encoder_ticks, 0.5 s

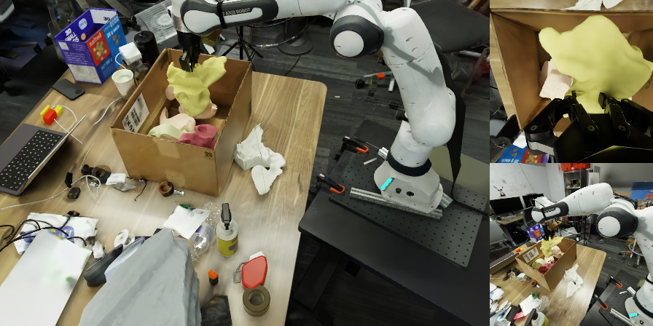R joints 15 37 -2 -68 0 107 -7, 722 174 342, 3 1 -100, -34 94 0, 43. Camera -11 924 1141, 35 -51 -78, -82 -57 0
2220,2466,2024,1270,2051,3263,1969,43

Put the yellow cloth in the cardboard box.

2218,2467,2022,1153,2050,3385,1968,4
